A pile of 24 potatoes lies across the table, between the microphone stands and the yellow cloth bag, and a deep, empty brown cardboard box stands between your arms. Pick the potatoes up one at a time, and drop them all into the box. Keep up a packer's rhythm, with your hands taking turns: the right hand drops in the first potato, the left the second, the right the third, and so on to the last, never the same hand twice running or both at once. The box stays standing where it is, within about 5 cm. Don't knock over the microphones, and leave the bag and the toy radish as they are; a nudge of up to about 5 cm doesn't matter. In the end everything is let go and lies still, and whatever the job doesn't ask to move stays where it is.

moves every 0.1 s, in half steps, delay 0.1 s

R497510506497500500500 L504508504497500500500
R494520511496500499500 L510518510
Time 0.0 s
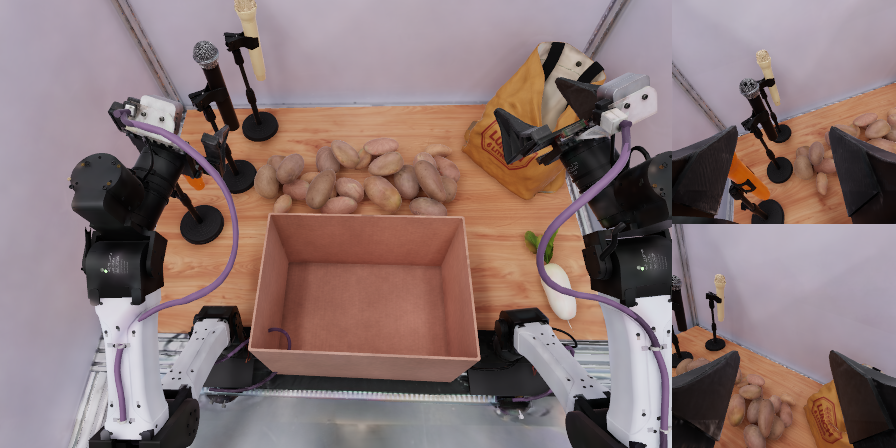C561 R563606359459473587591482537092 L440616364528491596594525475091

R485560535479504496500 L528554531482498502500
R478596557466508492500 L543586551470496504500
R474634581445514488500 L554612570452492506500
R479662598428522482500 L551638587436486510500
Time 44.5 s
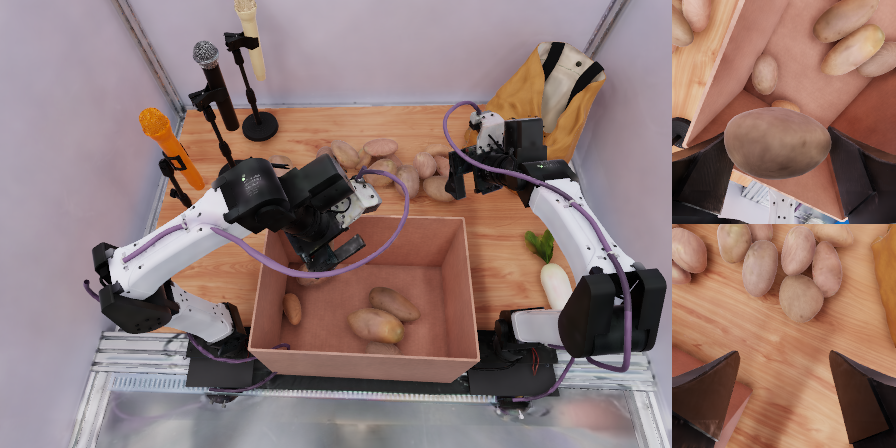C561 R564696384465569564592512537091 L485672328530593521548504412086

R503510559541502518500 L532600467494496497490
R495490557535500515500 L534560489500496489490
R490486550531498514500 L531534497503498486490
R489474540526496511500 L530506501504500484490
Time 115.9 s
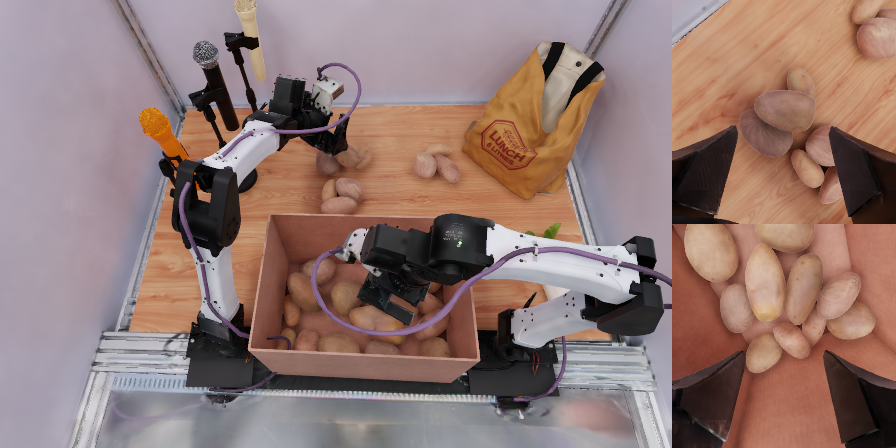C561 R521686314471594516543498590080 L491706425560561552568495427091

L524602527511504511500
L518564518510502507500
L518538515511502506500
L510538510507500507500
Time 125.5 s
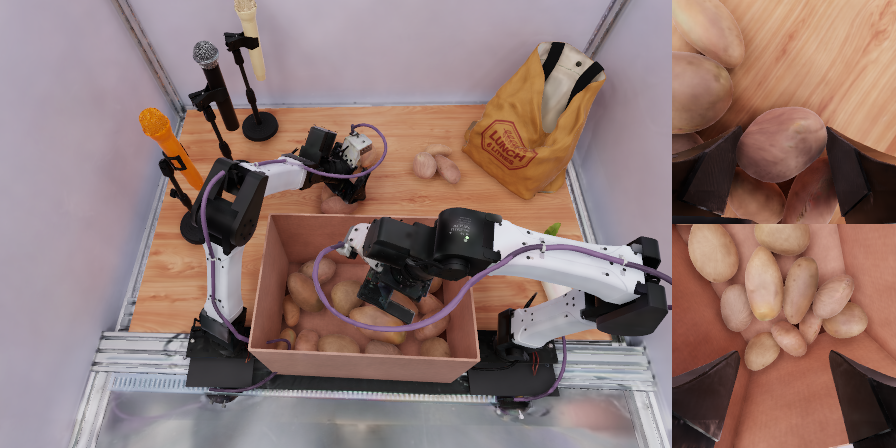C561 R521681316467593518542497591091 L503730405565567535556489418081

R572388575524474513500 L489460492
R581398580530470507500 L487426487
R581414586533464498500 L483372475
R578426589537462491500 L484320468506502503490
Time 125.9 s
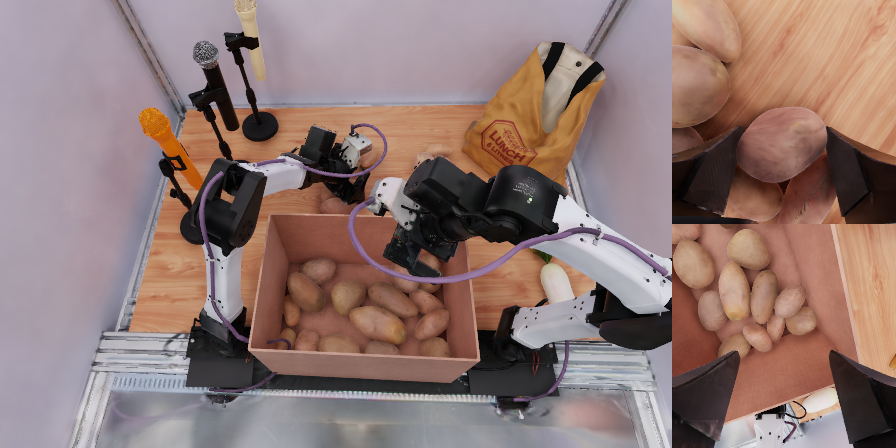C561 R532663333459586529539487591091 L500730401562573531556487418081

R575438594537458483500 L494268469516502499490
R568446599538458479500 L517216480528506489490
R564464609534456472500 L532186487540508483490
R560478613532456467500 L534184477541510481490
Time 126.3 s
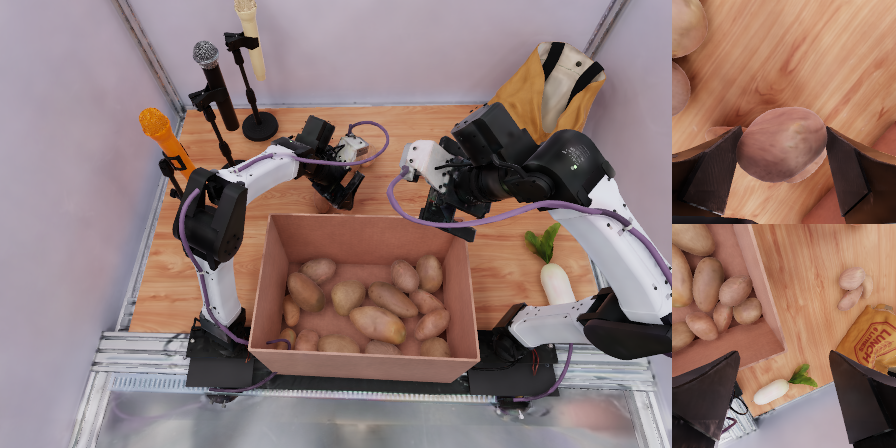C561 R543655347462584539529470591091 L494716390552582522557485419081

R557492616527456465500 L522206455537508486490
R553500617524456465500 L512228433530508490490
R537518621521456467500 L504248411524508493490
R523534624518456470500 L497258393520508494490
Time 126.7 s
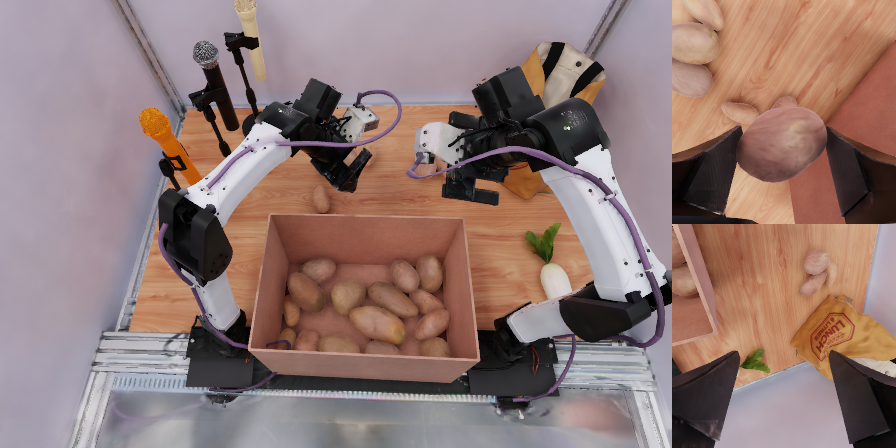C561 R556658367475587542508459591091 L496682381549584523552493415081

R503552624515456473500 L488290364518506496490
R492570622508458475500 L481324340514504497490
R482584620503460477500 L475392323507502499490
R479586620500464477500 L469430318506500497490
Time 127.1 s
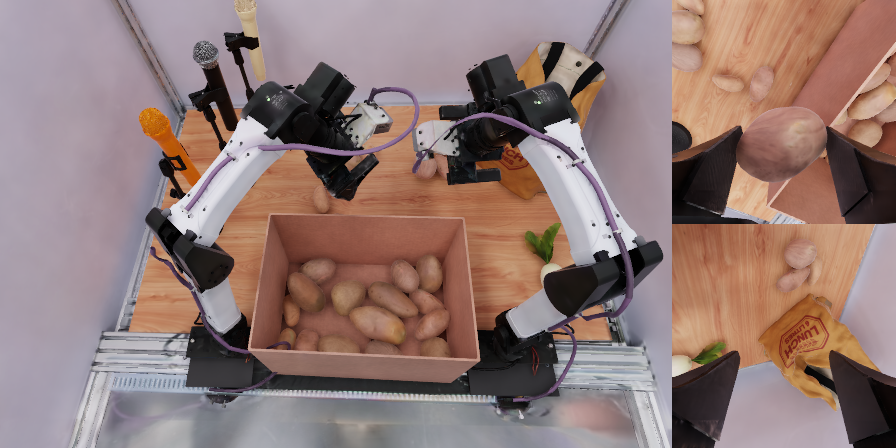C561 R558667382480590540489458590091 L495665362542589519546497411081

R479590615497468480500 L465470333508496494490
R479590612494470480500 L468502347508492491490
R479586606491472483500 L480534373508490489490
R479578606490474484500 L494554393507488484490
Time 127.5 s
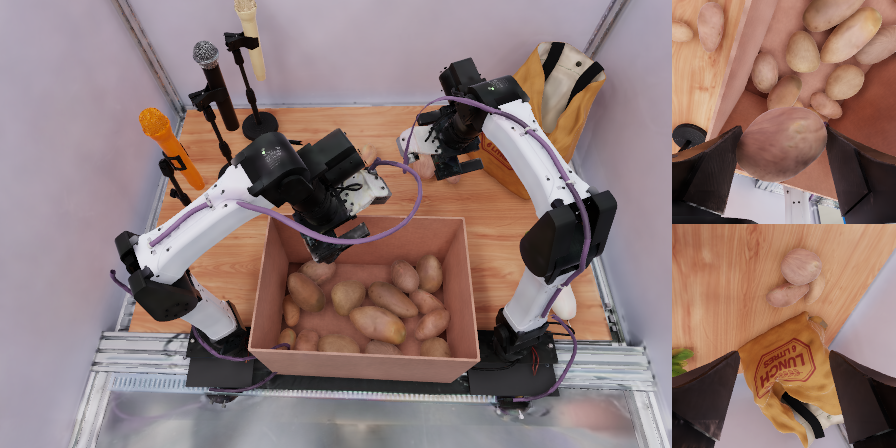C561 R555687399486595527470469590091 L483672328523597510538501407081

R482564592493478487500 L515556428510484476490
R485556575493482490500 L537550455510482467490
R493540544493486493500 L555524484511482458490
R496522527494490494500 L566506501510484453490
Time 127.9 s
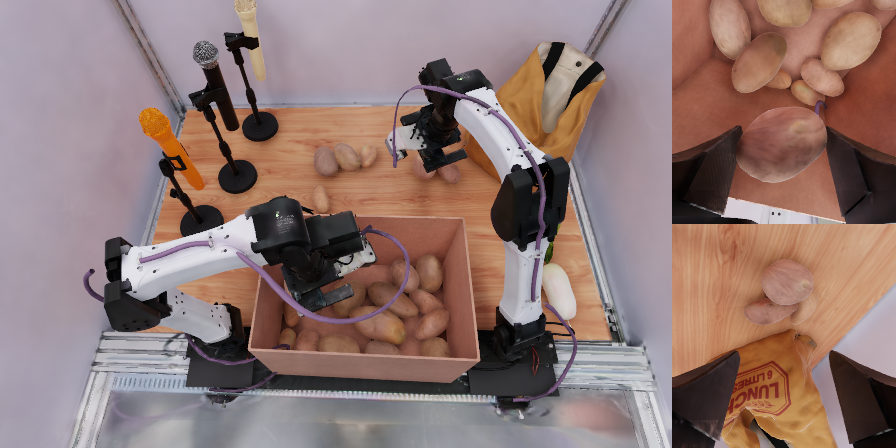C561 R551700412489597521461476589091 L475689315509599509537506407081

R501504510496494499500 L572478510510486450490
R503494503 L571462511510490450490
R504492499 L568454508508492452490
R506492497 L564452507507492453490
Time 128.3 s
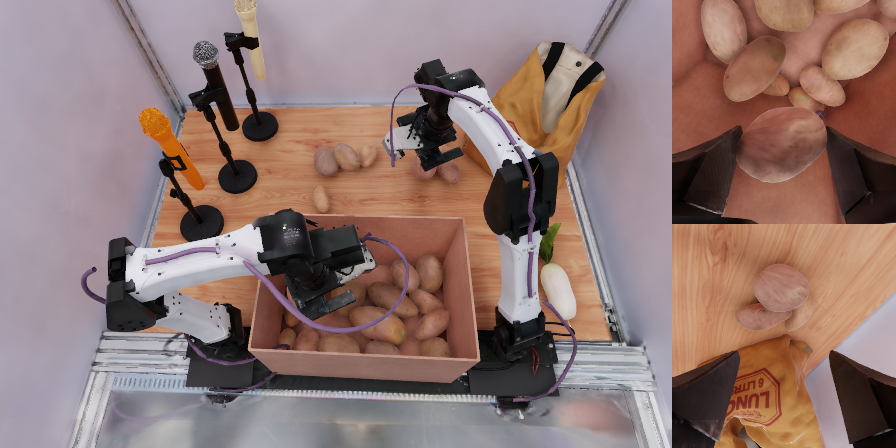C561 R551701413490597520459477588091 L477692315510599511539506408081

R506492497 L561452507507492453490
R504492499 L561452507507492453490
R504492499 L557454508505494458490
L552462507505496466490
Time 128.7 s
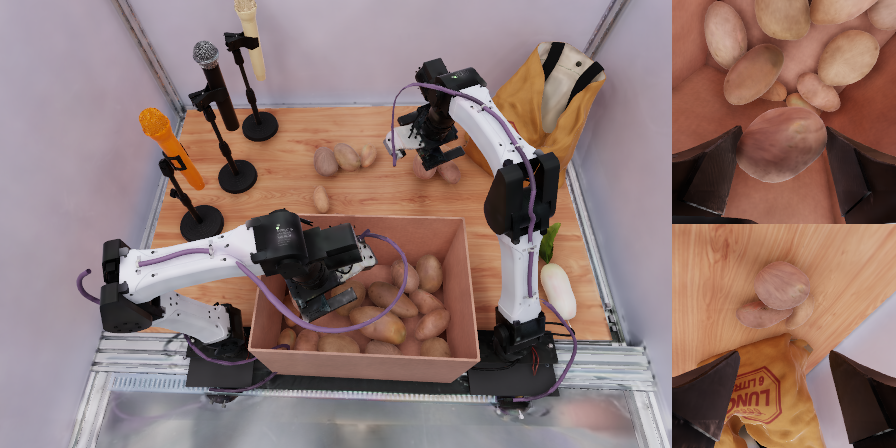C561 R552700413490597521458477588091 L479690316519597513542504409081

R500502497 L545474505504498476490
R497506497 L537486505503500483490
R496504499 L523494503501500490490
R496502501 L511498503
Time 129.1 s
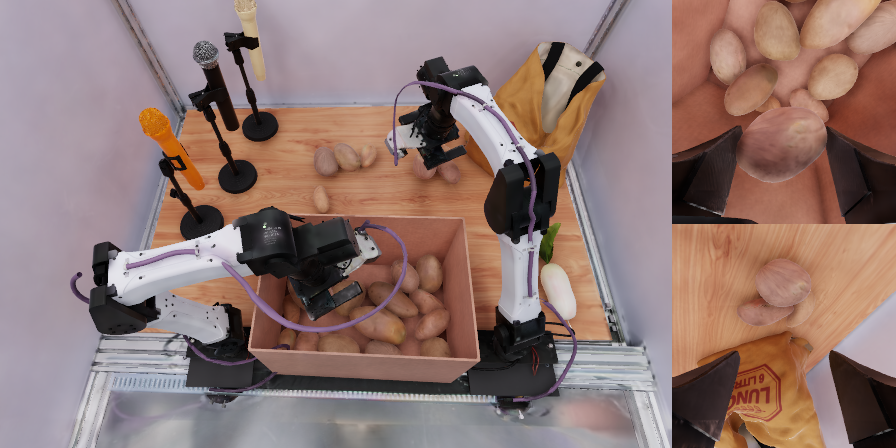C561 R552700413490598519458478588091 L484687316528595515544501410081

R496500501 L504498501
hold
hold
hold
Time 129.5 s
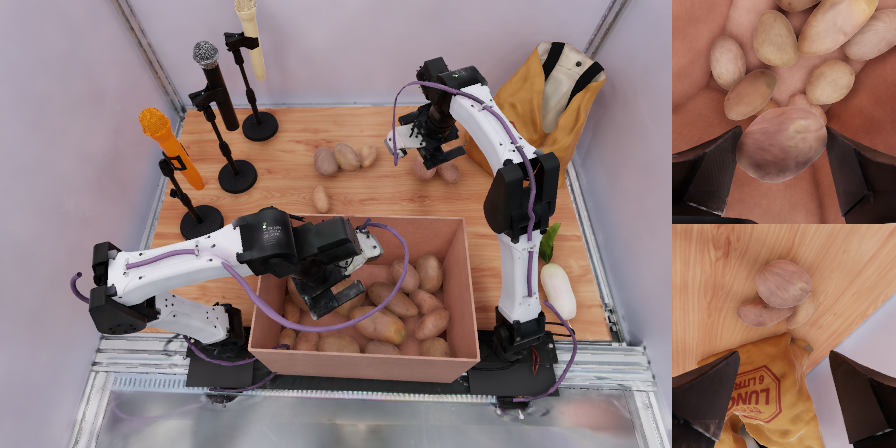C561 R552701413490598519458478588091 L485686316529594515544501410081

hold
hold
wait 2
R499520504 L499502499499502501514
R496540507 L499502499499502501511
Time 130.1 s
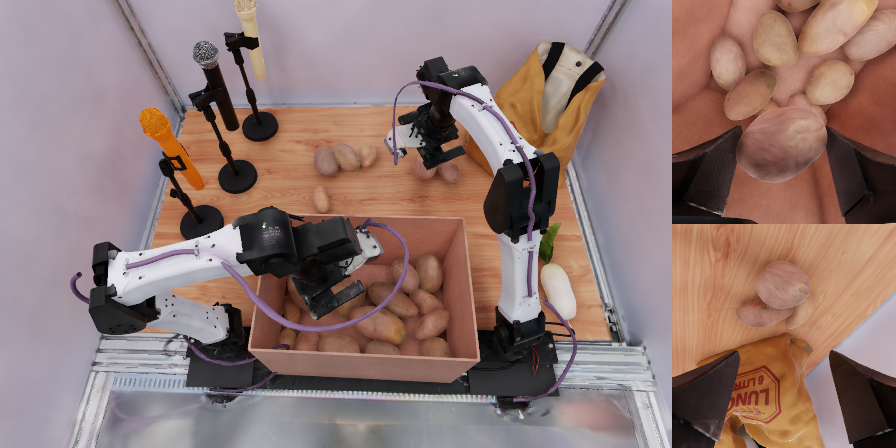C561 R552700413489598519458478588091 L485686316529594515544501410081

R493580516501498499500 L499502499499502501511
R490616521 L497504500
R487626527 L496506499
R485620535 L496506499
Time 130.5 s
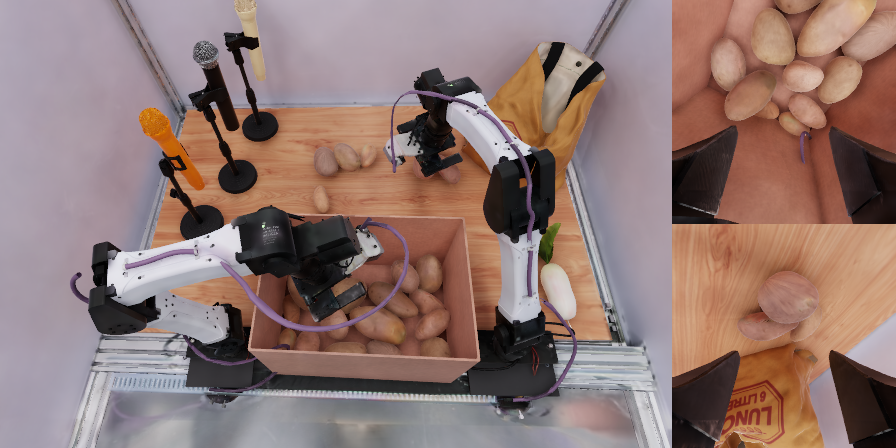C561 R552713414490598516458481589091 L485686316530594515543501410091

R486600537508500500500 L497504500
R486584534508500500500 L497504500
R490562527508500500500 L497504500
R493550518506500500500 L497504500
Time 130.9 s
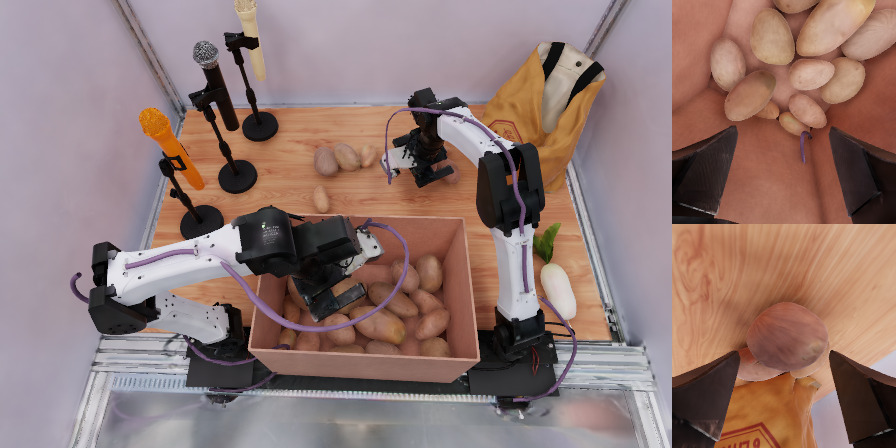C561 R550726417490598517458480588091 L485686316530594515543501410091

R496538510 L497504500
R497530506 L497504500
R499524501 L497504500
R500520497 L497504500
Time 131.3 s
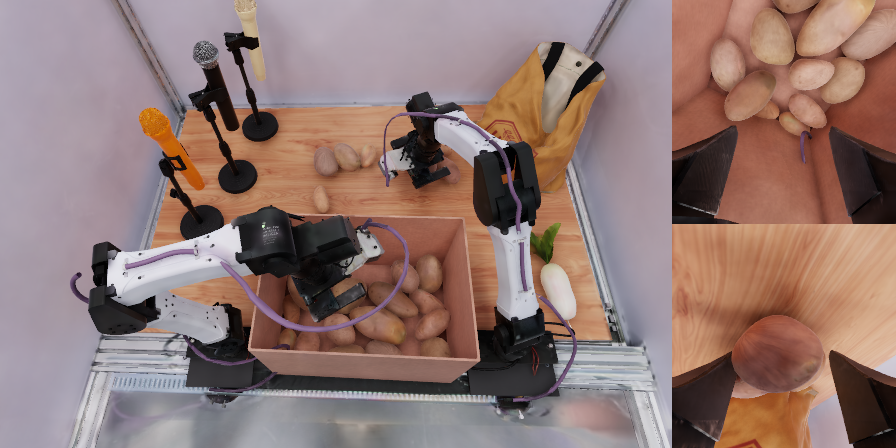C561 R549730420489597520458478588091 L485686316530594515543501409091

R500518494 L497504500
R501518493 L497504500
R501518493 L497504500
R501516493 L497504500
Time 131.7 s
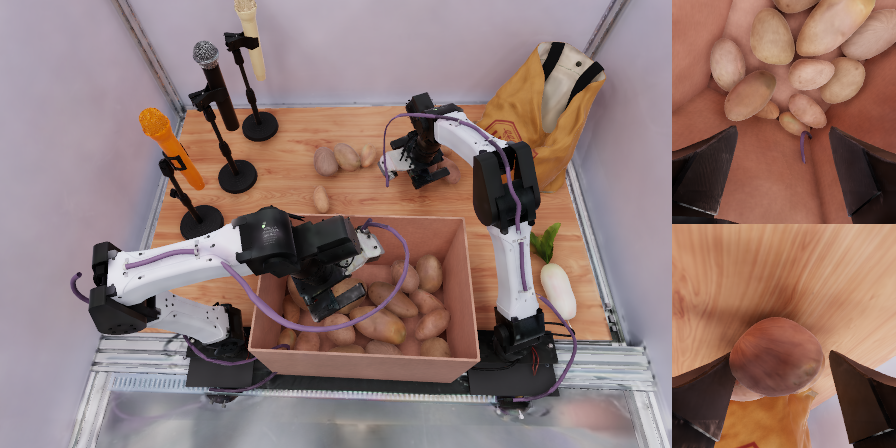C561 R550731420489598519458478588091 L485686316530594515543501409091

R500508497 L497504500
L497504500
L497504500
L497504500
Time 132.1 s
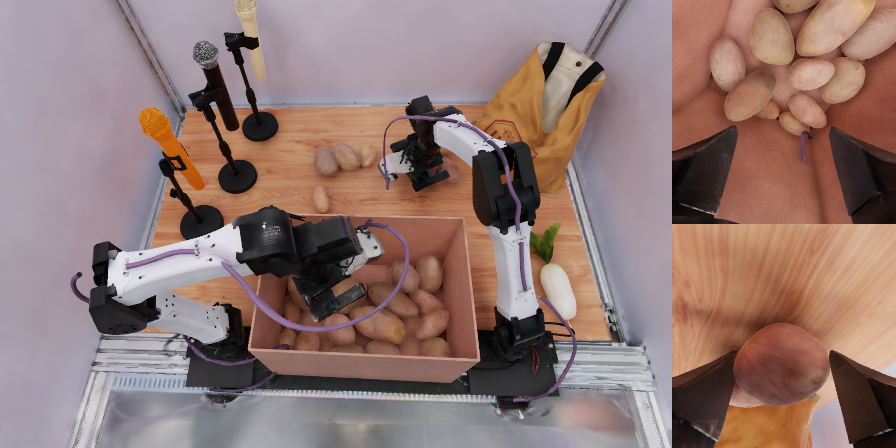C561 R549732420489598519457478588091 L485686316530594515543501409091

hold
hold
hold
hold
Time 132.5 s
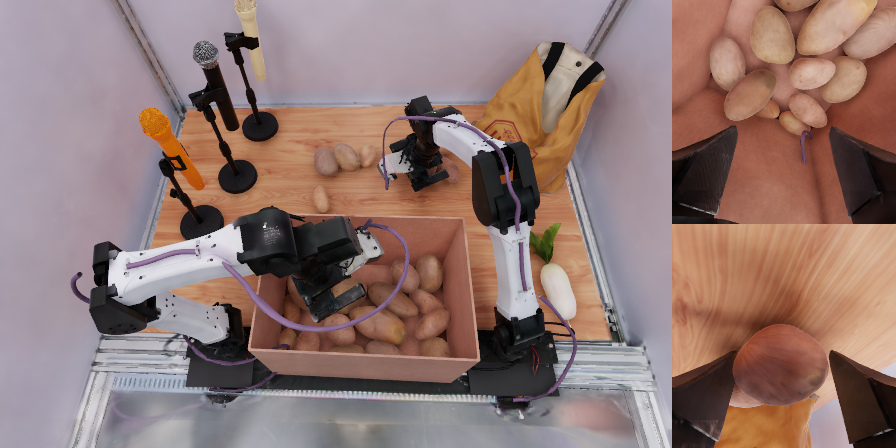C561 R549732420489598519457478588091 L485687316529594515543501410091

hold
R501502499500500500460 L500492500501498499475
R501500499500500500460 L500484500501498499475
R501500499500500500460 L499456510503494494481
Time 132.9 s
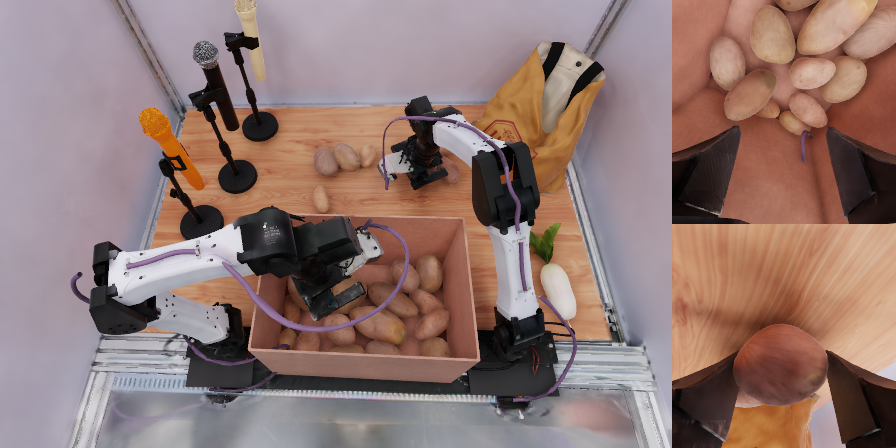C561 R549732419490598519458478588080 L484687316529595515543501410076

R500500500500500500460 L497428520503490489500
R500494497500500500460 L497400542506482483500
R500486497500500500460 L490392558508480480500
R500450486 L482402572508478483500
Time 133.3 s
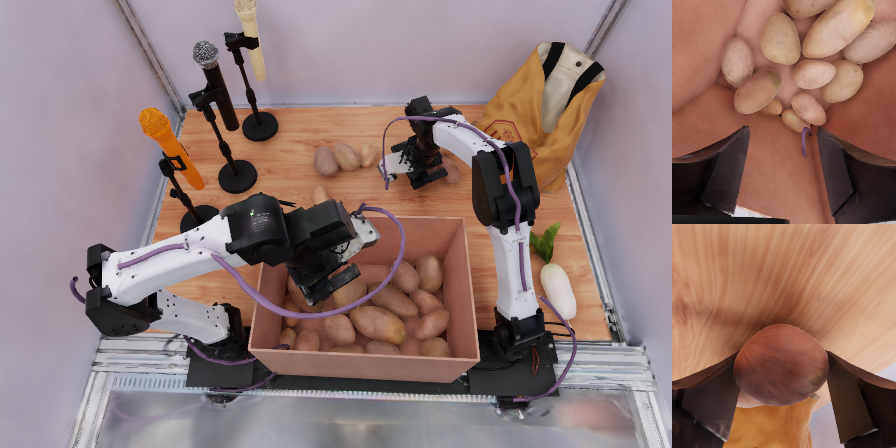C561 R549732419490598519458478588079 L484676322533592519551500414066

R497414475 L475414579510478487500
R488360452507504504490 L472426588508478489500
R480308432517508511490 L475430591510480490500
R467264420533516521490 L475440596510478490500
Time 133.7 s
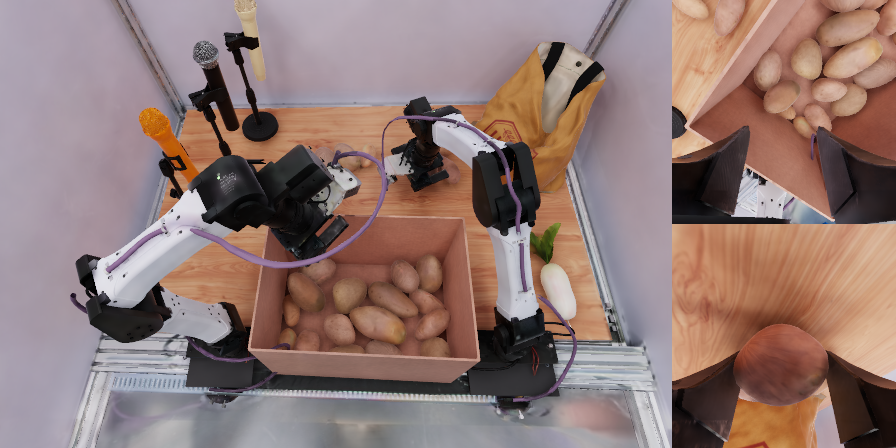C561 R549729415491598516458482589079 L480666334534590528563500422066

R463248410541522529490 L479446601511478489500
R461266400537530537490 L482462603511478489500
R463294393528534539490 L484470608511478489500
R461318386516538544490 L489484610511476489500
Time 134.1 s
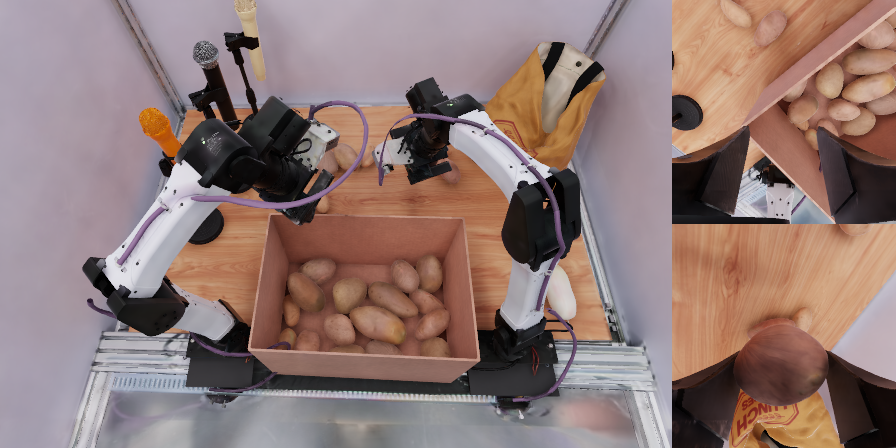C561 R542695402481592534469462587079 L474661350530589535576500435066

R461330377507540547490 L496490617513476487500
R460330367497542548490 L509506619514474486500
R458318363496542552490 L518518616515474484500
R458330346488544552490 L529534610515472484500
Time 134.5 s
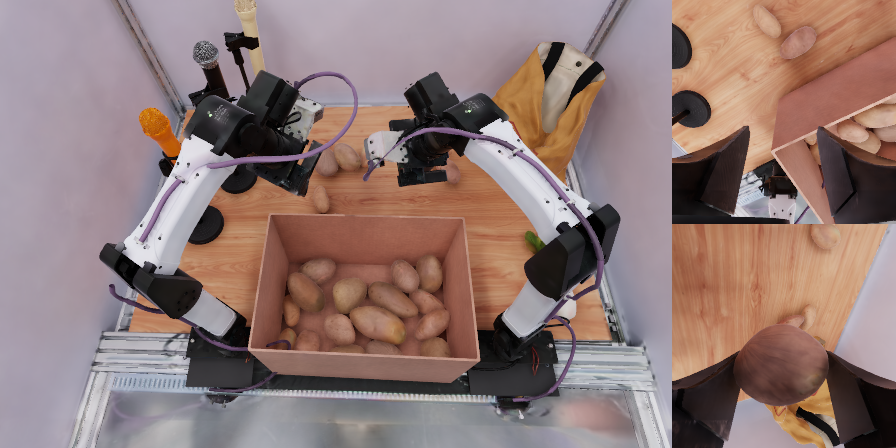C561 R535675384472588539490457590079 L470664366524589539585500447066

R462356325479544552490 L533554603511470486500
R465406302465544547490 L536568597508466489500
R468442294458544540490 L539574597508464489500
R471492299453546530490 L537574593508464491500
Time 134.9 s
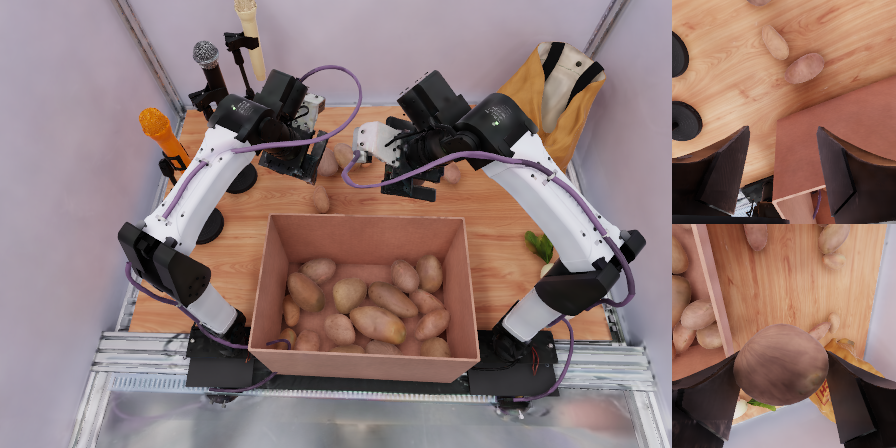C561 R524657355459585532515471595079 L474678378521589540592497460066

R472524312453550521490 L537572593510464493500
R477576347458552509490 L537574590508466494500
R475606380463552500490 L536576586508468494500
R474610429476548499490 L530568575507472496500
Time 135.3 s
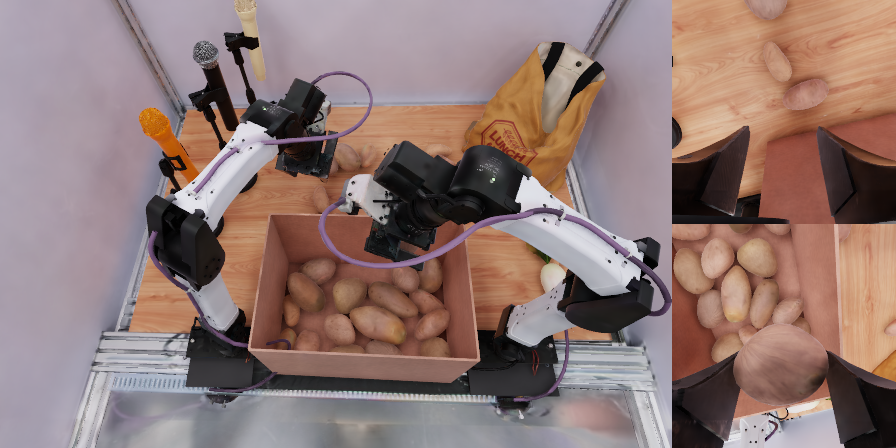C561 R520667328464591518527492596079 L478690387515591539596496472066

R466598463487542501490 L527558566508476497500
R465558493499534510490 L521536552510482496500
R466530506503524514490 L516522541511486497500
R469502511506514517490 L511504531511490497500
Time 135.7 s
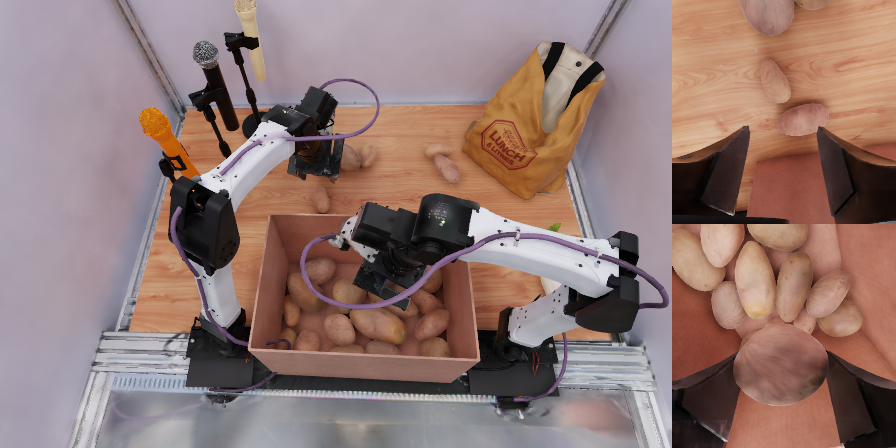C561 R520687319477596513545498589079 L481702394511592538598496482066

R475490511507508516490 L509496525511494497500
R480484511509504514490 L507494521510494499500
R484482510509504511490 L506494520510496499500
R487482510507502510490 L506494520510496499500
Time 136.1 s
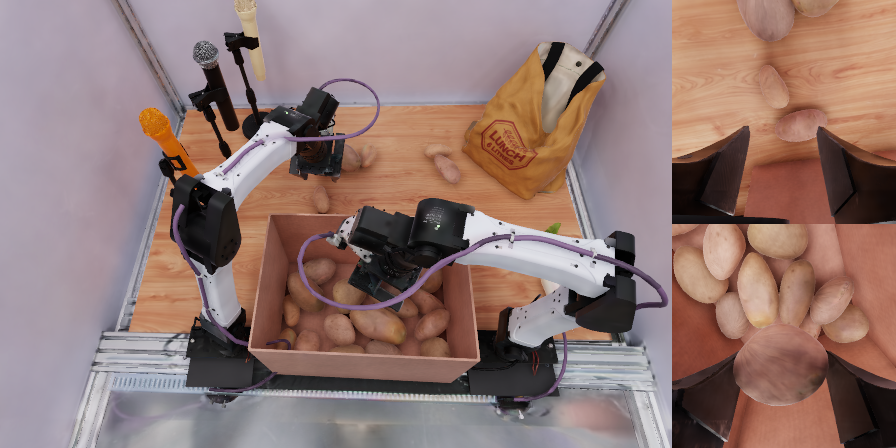C561 R518688319475596514547499588079 L481702394511591539598495483066

R489482509507502510490 L504494518510496499500
R489482509507500510490 L504494516508496500500
R490484507506500508490 L504496510
R493484504503500508490 L503498506
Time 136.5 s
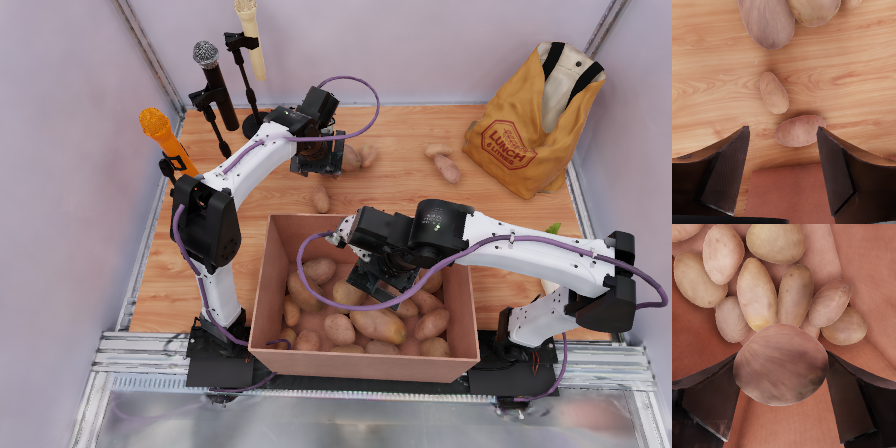C561 R517687320474595517548498588079 L482702397511590543599496485066

R497486503501500507490
R499486501
R499490501
R499494501
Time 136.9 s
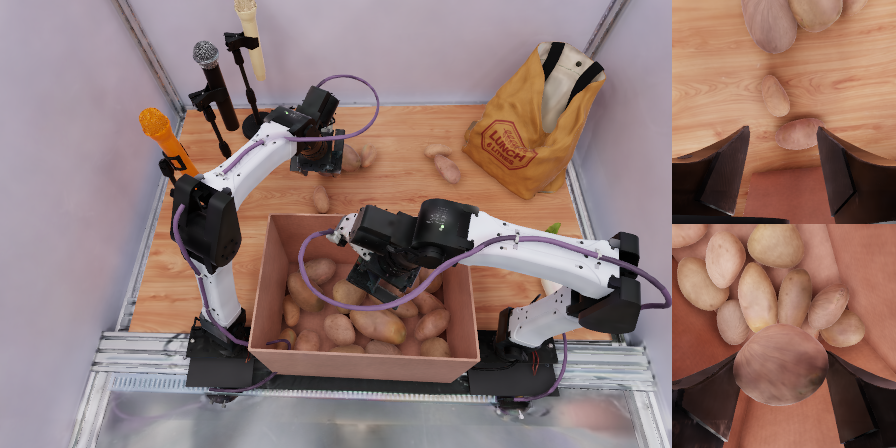C561 R517686320472594517548498588079 L482702397510589544599496485066

hold
hold
hold
hold
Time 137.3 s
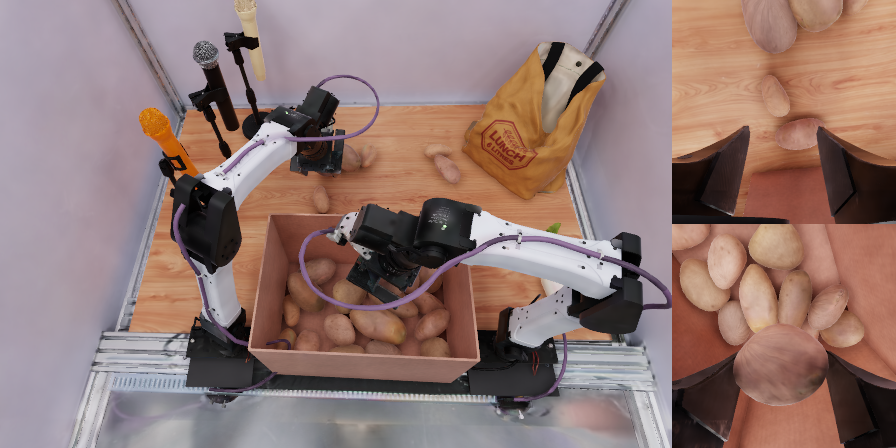C561 R517685320471594518548499588079 L482702397510589544599496485066

hold
hold
R500502497499498499514 L497510494494486500500
R500502497499500499514 L493522490489472503500
R500502497499500499513 L484562485479448504500
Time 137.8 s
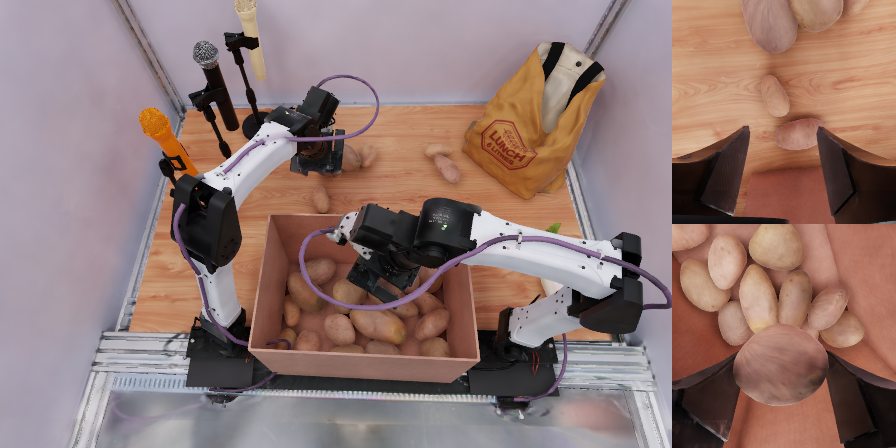C561 R516685321470594518548499588090 L481703397509590543599495489066

R501504499 L479594479472430509500
R503508497 L482616487476440507500
R503508497 L483626494484458507500
R503508497 L486608500493478504500
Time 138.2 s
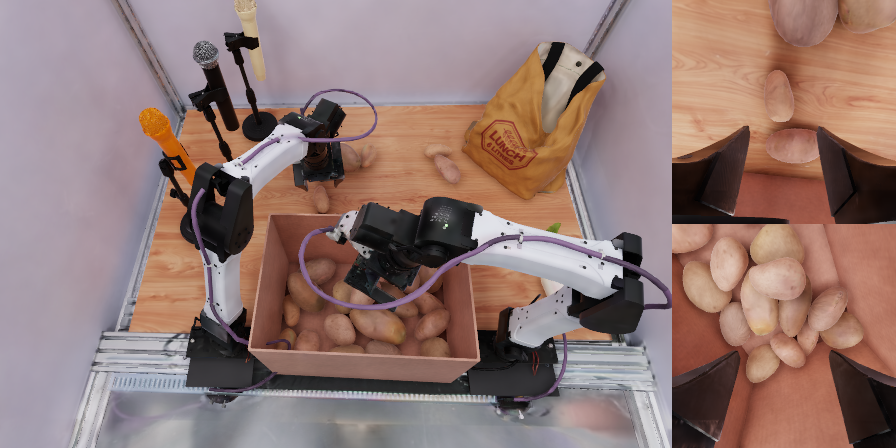C561 R516685321470594518548499588091 L480720396495595531599500516066

R504506499 L492590509501488501500
R504506499 L497558517506494500500
R503506497 L497542517507496499500
R503506497 L494528514506496500500
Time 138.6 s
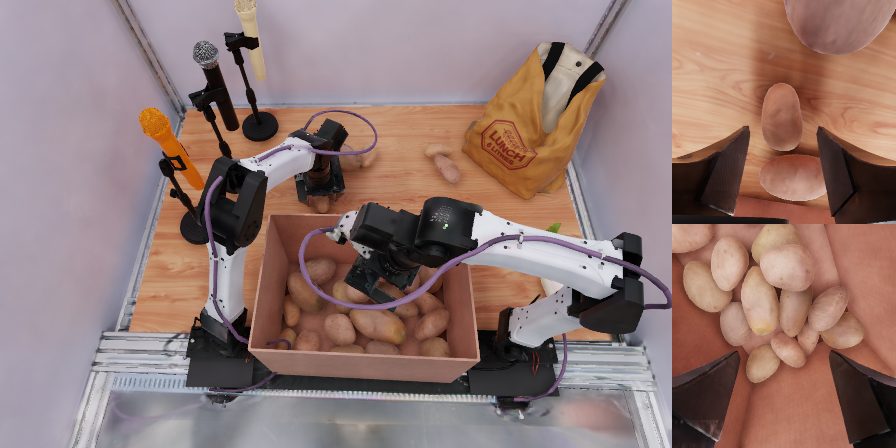C561 R516685320470594518548499588091 L480731395493595529598501519066

R504506499 L492522509
R503506500 L489516503
R503506500 L487512499
R504506499 L486510497
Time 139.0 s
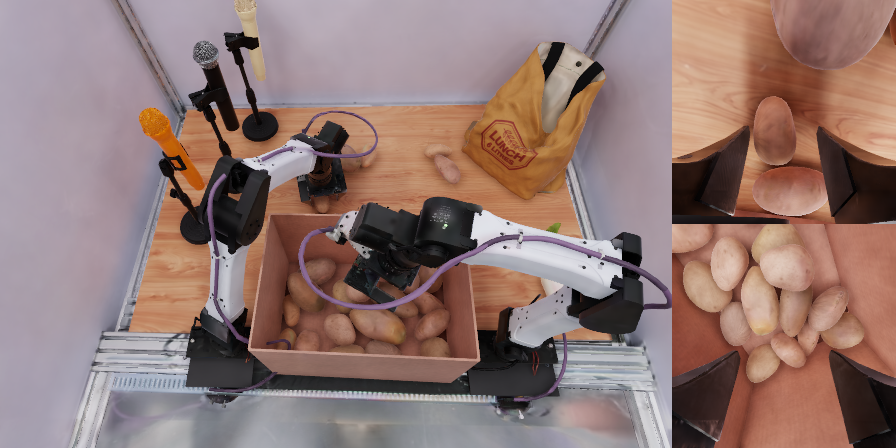C561 R516685320470594518548499588091 L481733397495595532598499519066

R504504499 L484510496
R504502499 L484508496
L486508494
L490504496
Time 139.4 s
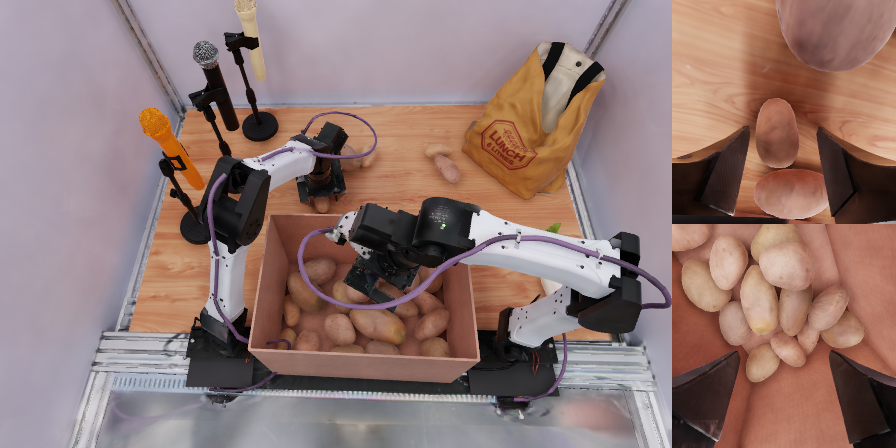C561 R516685320471594517548499588091 L480734397494595532598500520066

L496502499
hold
hold
hold
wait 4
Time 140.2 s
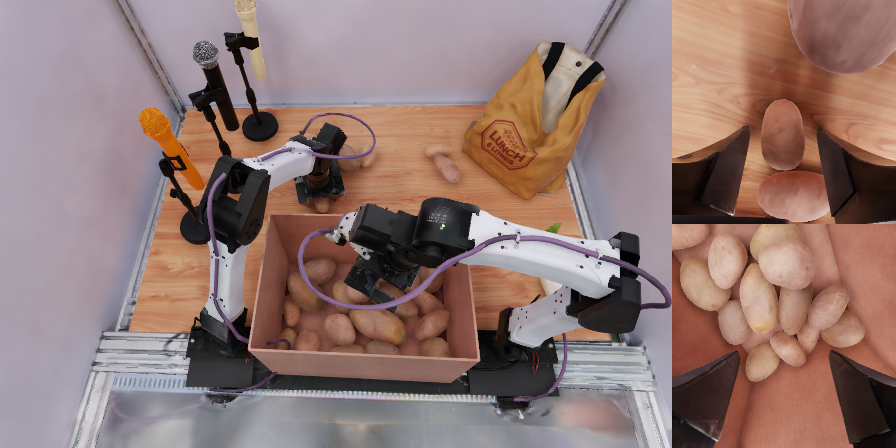C561 R517685320471594517548499588091 L479734397493595531598501521066

R500490500501500501483 L500498500500500500460
R500482500503500503483 L500498500500500500460
R504446510504504507487 L500498500500500500460
R509410520506506514500 L500498500500500500461
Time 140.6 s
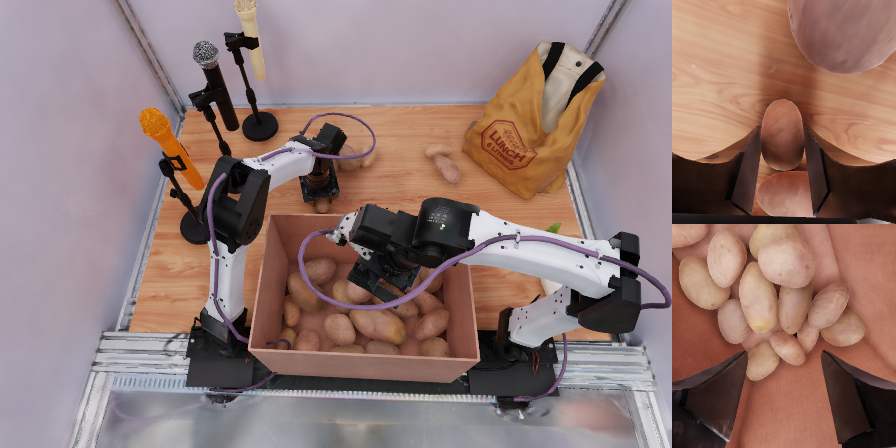C561 R517685320472595517548498588075 L479734397493595531598501521040

R520378542511510520500 L500490500500500500461
R534370562513512521500 L500484500500500500461
R554388582514514514500 L499446496
R564402592516512510500 L497408492
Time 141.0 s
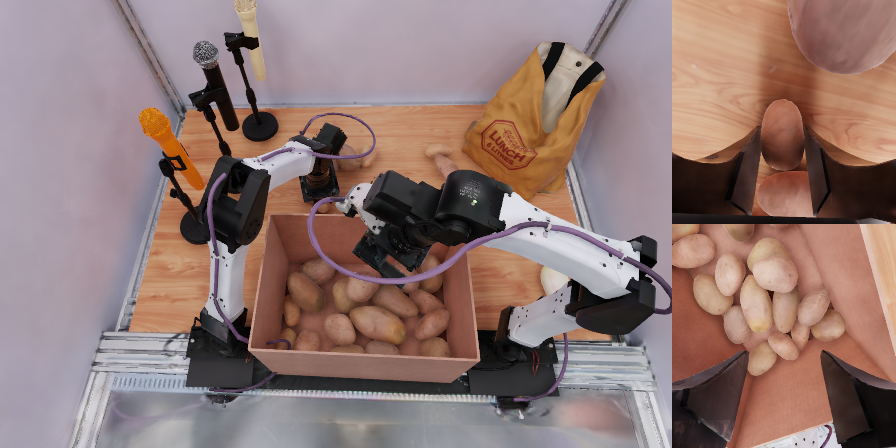C561 R519669327464590523554500584074 L479734396492595531598501521040

R566428604517510506500 L494350486508508494490
R560446613517508503500 L494300483520516489490
R554472624516508499500 L490262468530532484490
R546484630517508497500 L491246460537544483490
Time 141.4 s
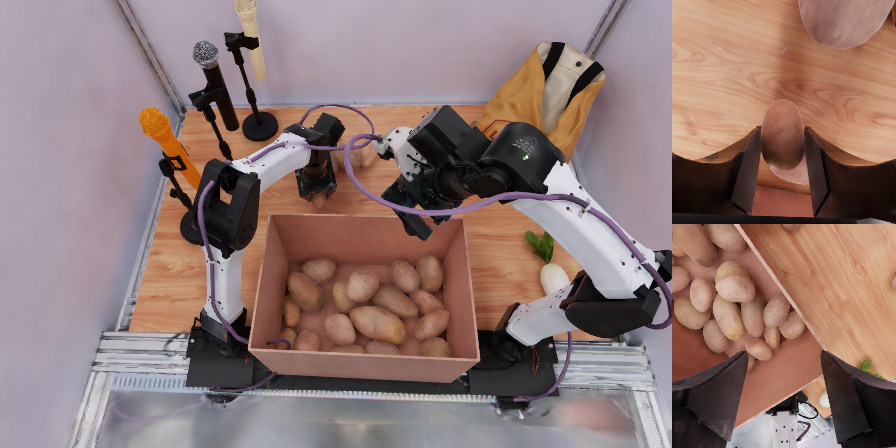C561 R532658347465587536566496575074 L477716394494594534598500518040

R542502631516506496500 L491258446534556486490
R537508636518506498500 L493276434531566491490
R535518638518508498500 L501296417523574497490
R535532638518510498500 L509304400520578500490
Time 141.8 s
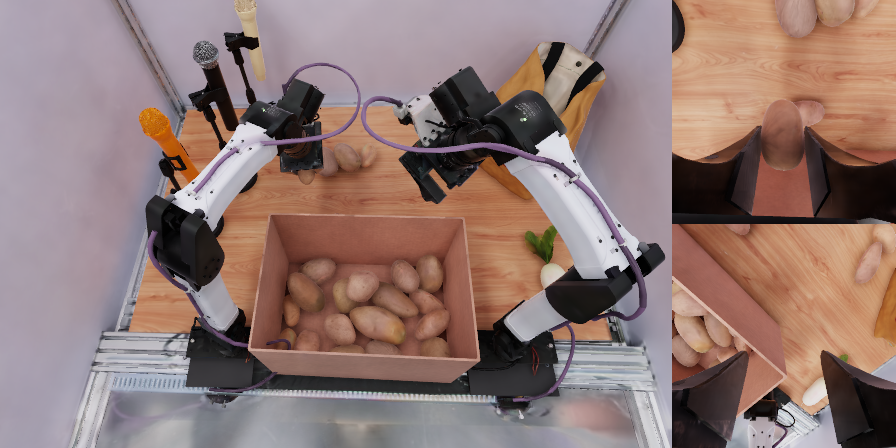C561 R542661365473587541573491567074 L474682388509586550600493494040

R535552633513510496500 L528326370514582503490
R536568631507510496500 L546348340510586504490
R537572630506510497500 L553402305500588506490
R537576630504512496500 L548444286493586507490
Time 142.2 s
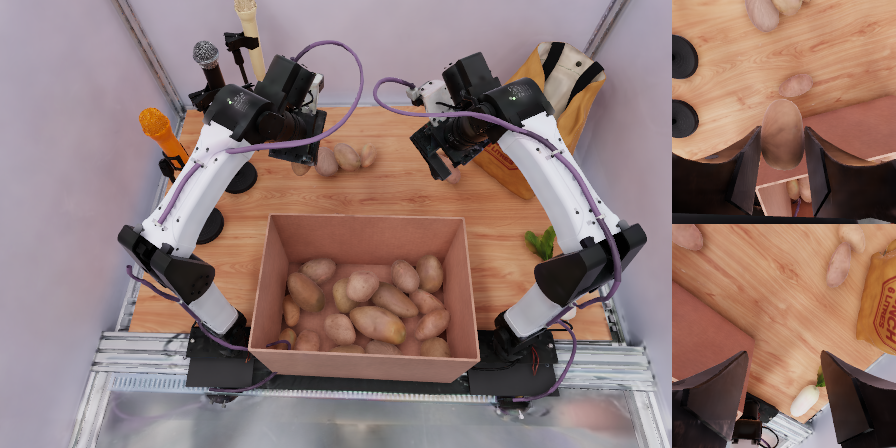C561 R550672381481589542579488560074 L480658371525583550591497458040

R537578624501510496500 L537504283487580510490
R539580623500510494500 L530542291486574511490
R542582620497508494500 L526590315483564517490
R542576620499508496500 L530612341483558517490
